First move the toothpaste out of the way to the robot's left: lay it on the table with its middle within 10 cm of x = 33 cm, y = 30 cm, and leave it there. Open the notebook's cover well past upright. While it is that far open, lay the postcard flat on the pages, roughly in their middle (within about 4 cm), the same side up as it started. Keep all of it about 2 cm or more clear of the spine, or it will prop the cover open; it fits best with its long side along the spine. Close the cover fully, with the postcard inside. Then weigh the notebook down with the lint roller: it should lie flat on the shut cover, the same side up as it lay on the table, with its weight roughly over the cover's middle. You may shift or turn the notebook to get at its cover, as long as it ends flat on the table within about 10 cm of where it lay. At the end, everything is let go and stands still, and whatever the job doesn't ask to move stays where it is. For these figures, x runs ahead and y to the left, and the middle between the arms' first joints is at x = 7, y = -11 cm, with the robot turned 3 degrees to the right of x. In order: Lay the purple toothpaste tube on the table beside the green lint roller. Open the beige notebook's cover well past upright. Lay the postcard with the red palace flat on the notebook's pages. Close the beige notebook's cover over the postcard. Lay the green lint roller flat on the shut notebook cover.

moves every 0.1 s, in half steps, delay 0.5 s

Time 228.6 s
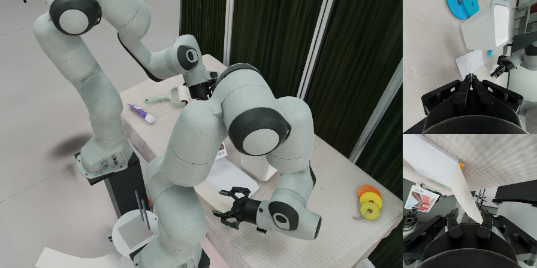C548 R514752398418536545466533412060e524617373 L510733466529576442535435432002e414606461

L528514459500486500499
L525510476501486498499
L522510476501486498499
L519512467500490500499
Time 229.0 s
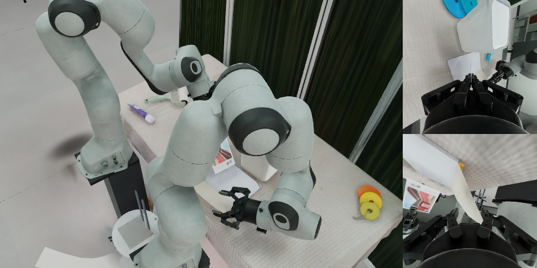C548 R514752398418536545466533412060e524617373 L517736456535576446542435436002e417606460

L518510478500492500499
L514506489500492500499
L509506486501494498499
L509504486501494498499
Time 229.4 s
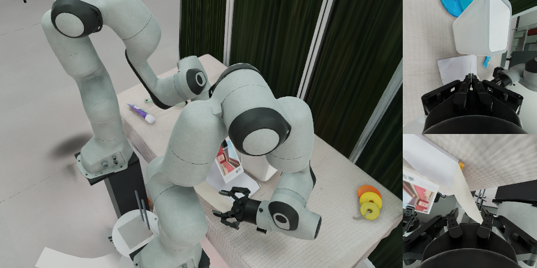C548 R514752398418536545466533412060e524617373 L523739448541576450549436441002e422607460

L509504489
L509506489500496500499
L509506489500494500499
L505504494
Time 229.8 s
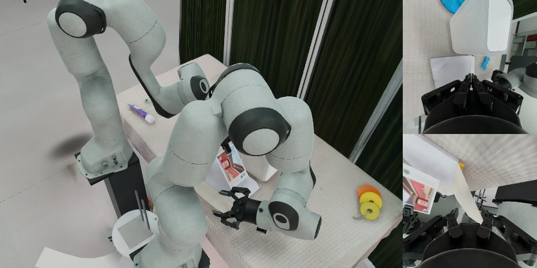C548 R514752398418536545466533412060e524617373 L526740443544576452552436444002e426607460

L503502497
hold
hold
hold
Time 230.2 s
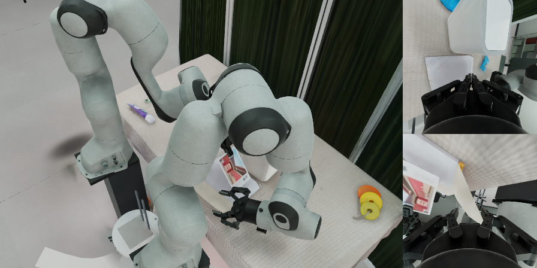C548 R514752398418536545466533412060e524617373 L527741441545576454554435446002e428608460

hold
L503510503
L507520503
L512526504
L512522504
L506510502
hold
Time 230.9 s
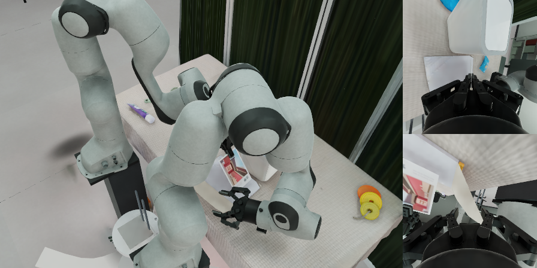C548 R514752398418536545466533412060e524617373 L528742440546576455554435447002e430608461

L500500500500500500533
L500500500500500500533
L503498497500500500529
L507494495500500500520
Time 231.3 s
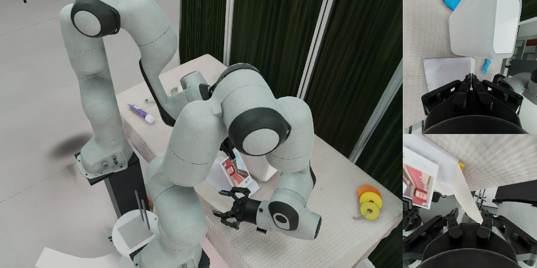C548 R514752398418536545466533412060e524617373 L530746441546576455555435447002e435609463

L493514505500500500512
L478536521
L470554527
L480554525
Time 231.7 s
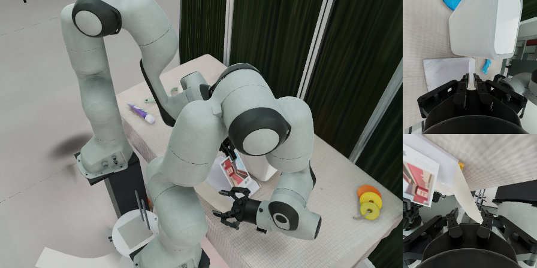C548 R514752398418536545466533412060e524617373 L530746441546576455555435447023e436609463

L486552514
L488550511
L494544508
L495538509
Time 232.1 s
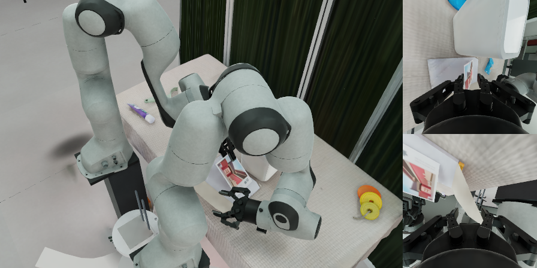C548 R514752398418536545466533412060e524617373 L527750443546577455555436446034e438610464

L490522512
L486506517
L482488522
L484478523
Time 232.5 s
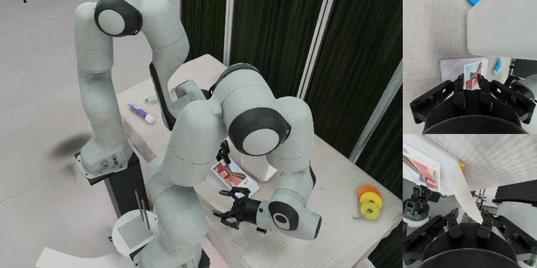C548 R514752398418536545466533412060e524617373 L523762447546577455555436446034e447613469

L493454528
L502434530
L502454517
L494488501
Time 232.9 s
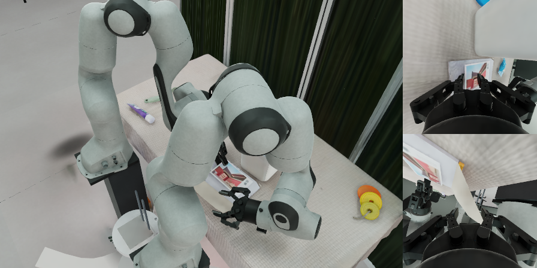C548 R514752398418536545466533412060e524617373 L521764450546577455555436446034e447614470

L494512495
hold
hold
hold
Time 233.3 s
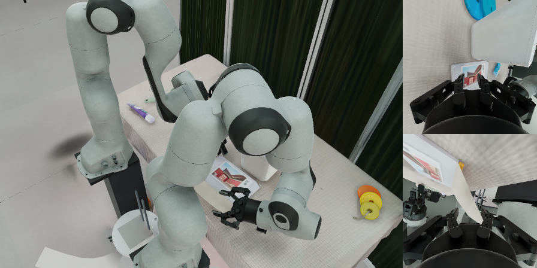C548 R514752398418536545466533412060e524617373 L521755456547576455554435446034e439610468

hold
R509496505492506504500 L487490526506504502500
R518490510487512507500 L476480552511510506500
R524486512485516506500 L467474566512512507500
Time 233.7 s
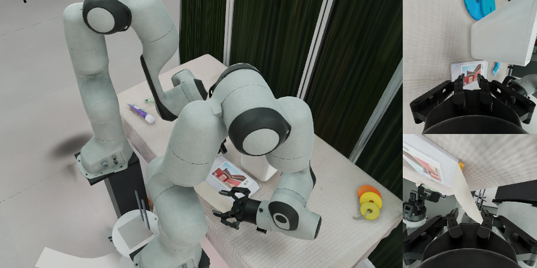C548 R514752398418536545466533412060e524617373 L521755455546576455555435447034e437610467

R515488507492510504500 L478484536506508505500
R511492506489510504500 L479488535506508505500
R514492509485514506500 L475484547509512508500
R520490511485516506500 L469476567512512507500
R511492509489510504500 L477484538506508505500
